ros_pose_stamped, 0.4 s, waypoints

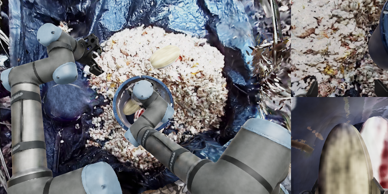R 648 -36 87, 18 9 -98, -87 -45 -20, 77. L 818 94 272, 7 -33 -94, -99 -15 -1, 88. Camera 344 1 1057, 31 -9 -95, -28 -96 0
right_pose: {position: {x: 0.6480, y: -0.0357, z: 0.0870}, orientation: {x: -0.851, y: 0.516, z: -0.052, w: 0.084}}
right_gripper: {position: 0.0768}
left_pose: {position: {x: 0.8181, y: 0.0936, z: 0.2719}, orientation: {x: 0.747, y: -0.642, z: 0.135, w: 0.106}}
left_gripper: {position: 0.0876}

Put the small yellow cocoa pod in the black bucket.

right_pose: {position: {x: 0.6460, y: -0.0395, z: 0.0837}, orientation: {x: -0.852, y: 0.516, z: -0.049, w: 0.076}}
right_gripper: {position: 0.0876}
left_pose: {position: {x: 0.8182, y: 0.0939, z: 0.2720}, orientation: {x: 0.747, y: -0.643, z: 0.134, w: 0.106}}
